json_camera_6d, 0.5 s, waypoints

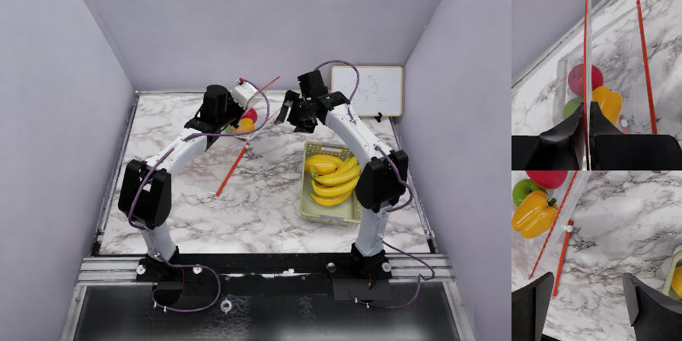R 110 -160 967, -32 -7 94, 90 30 33, 75. L -47 -208 961, 53 -49 69, 74 67 -9, 2. Camera 951, 1 -49 -87
{"right": {"position": [0.110, -0.160, 0.967], "rotation": [0.306, -0.952, 0.028, 0.897, 0.298, 0.327], "gripper": 0.075}, "left": {"position": [-0.047, -0.208, 0.961], "rotation": [0.420, -0.559, -0.715, 0.736, 0.670, -0.091], "gripper": 0.002}}

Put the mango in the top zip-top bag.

{"right": {"position": [0.180, -0.110, 0.970], "rotation": [-0.372, -0.920, -0.119, 0.807, -0.384, 0.449], "gripper": 0.075}, "left": {"position": [-0.047, -0.208, 0.962], "rotation": [0.420, -0.557, -0.716, 0.736, 0.671, -0.090], "gripper": 0.000}}
